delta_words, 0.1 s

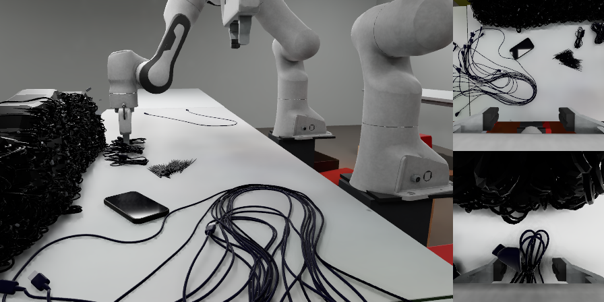R -334 240 1186, 0 100 0, -26 0 97, 59. L 24 -46 715, 1 100 -3, -14 3 99, 78. Camera 261, 0 23 97, 100 0 0

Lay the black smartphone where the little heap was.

R right 2 up 37 away 2 open 2 L left 22 down 25 near 8 cw 7
